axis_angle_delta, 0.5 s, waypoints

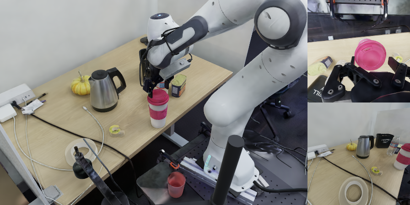R 334 41 190, 0 1 -100, -2 100 1, 89. Camera -345 619 915, 58 -47 -66, -64 -77 -1

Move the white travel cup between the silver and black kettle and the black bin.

position: 0.1 0.1 -1.1; rotation: -0.46 0.80 -0.40 0.2
